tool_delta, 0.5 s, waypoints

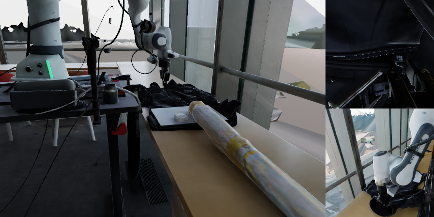R 15 301 1352, 1 100 0, -27 0 96, 20. Camera 357, 0 32 95, 100 -1 0

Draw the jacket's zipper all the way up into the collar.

R496513508500502503480
